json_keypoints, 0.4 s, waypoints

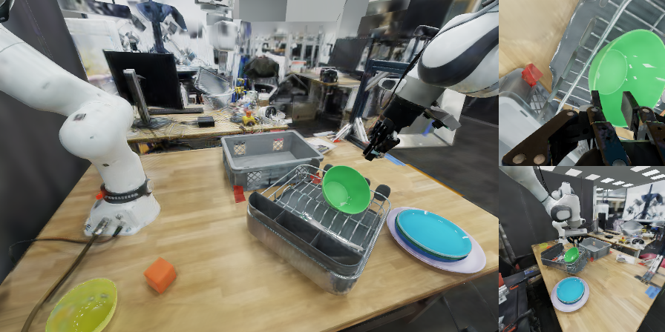R 594 78 242, 15 22 -96, -85 53 -1, 26. Camera 187 577 536, 80 -24 -55, -27 -96 2
{"arm": {"points": [576.1, 51.5, 357.7, 613.5, 65.6, 242.2, 574.2, 90.1, 241.8]}}

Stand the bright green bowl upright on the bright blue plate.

{"arm": {"points": [588.5, 65.5, 345.4, 631.4, 77.3, 231.6, 591.6, 100.5, 228.4]}}
